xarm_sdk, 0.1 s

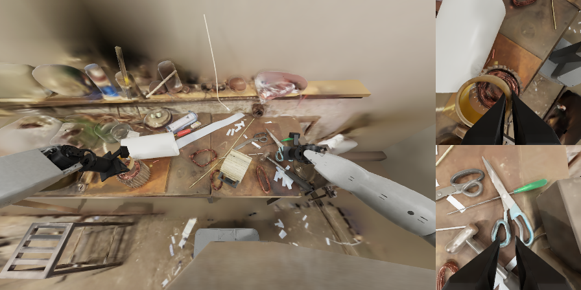R 526 -308 61, 50 -3 -87, -6 -100 0, 27. L 395 474 153, 20 -28 -94, -84 -54 -2, 10. Base. Camera 160 62 726, 54 1 -84, 0 -100 -1
right.set_servo_cartesian([526.5, -307.6, 60.5, 179.9, -29.8, -3.5])
right.set_gripper_position(254)
left.set_servo_cartesian([394.8, 473.8, 153.0, -178.9, -20.3, -57.5])
left.set_gripper_position(96)
base.move(0.0, 0.0, 0.0)

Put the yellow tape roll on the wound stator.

right.set_servo_cartesian([526.5, -307.7, 60.5, 179.9, -29.7, -3.5])
right.set_gripper_position(248)
left.set_servo_cartesian([394.4, 479.9, 152.6, -178.8, -20.2, -57.4])
left.set_gripper_position(0)
